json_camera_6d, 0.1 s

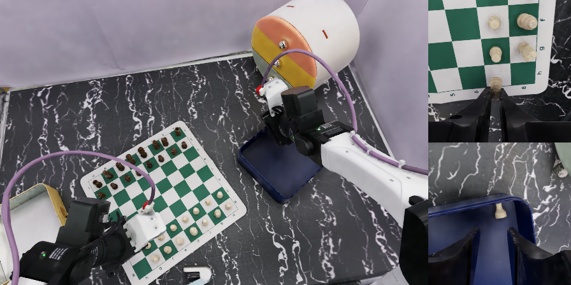R 181 -40 766, -16 -27 95, 83 -55 -1, 33. L -191 246 643, 39 19 90, 52 76 -39, 10. Camera 754, 0 -40 -92
{"right": {"position": [0.181, -0.040, 0.766], "rotation": [-0.528, -0.789, -0.314, 0.833, -0.553, -0.011], "gripper": 0.033}, "left": {"position": [-0.191, 0.246, 0.643], "rotation": [0.761, -0.617, -0.202, 0.516, 0.764, -0.388], "gripper": 0.010}}

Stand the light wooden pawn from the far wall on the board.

{"right": {"position": [0.185, -0.049, 0.777], "rotation": [-0.514, -0.789, -0.338, 0.848, -0.526, -0.062], "gripper": 0.034}, "left": {"position": [-0.192, 0.255, 0.648], "rotation": [0.760, -0.619, -0.197, 0.511, 0.757, -0.407], "gripper": 0.000}}
